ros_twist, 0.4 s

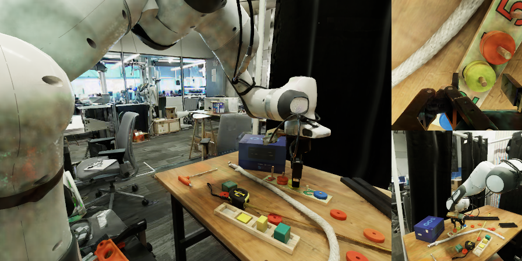R 691 -59 36, 0 0 -100, 92 40 0, 52. Camera 34 -300 355, 64 74 -21, 75 -66 -3

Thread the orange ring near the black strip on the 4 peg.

twist: {linear: {x: -0.006, y: -0.018, z: 0.066}, angular: {x: -0.01, y: 0.00, z: -0.14}}
gripper: {position: 0.052}
